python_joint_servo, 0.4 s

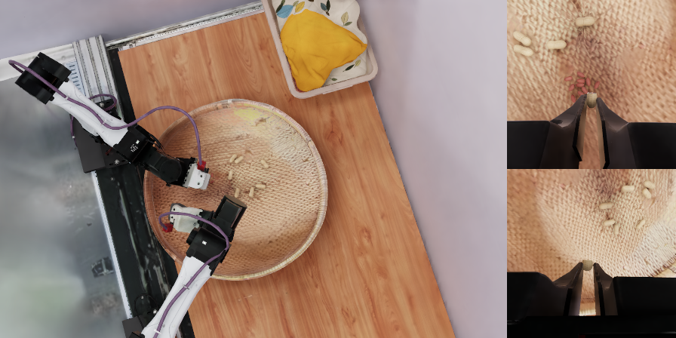R joints 45 95 87 -67 -13 -105, 259 -41 181, 1 35 -94, 47 83 31, 12. L joints -52 65 29 -6 -13 -11, 208 93 82, 61 -42 -67, -57 -83 0, 12. Camera 282 -125 1493, 6 14 -99, 96 -28 2
right.servo_j([0.783, 1.663, 1.527, -1.167, -0.230, -1.840])
right.gripper.move(0.012)
left.servo_j([-0.900, 1.134, 0.501, -0.105, -0.223, -0.191])
left.gripper.move(0.012)

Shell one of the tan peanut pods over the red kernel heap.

right.servo_j([0.718, 1.712, 1.428, -1.241, -0.332, -1.859])
right.gripper.move(0.008)
left.servo_j([-0.879, 1.435, 0.778, -0.501, -0.272, -0.527])
left.gripper.move(0.007)
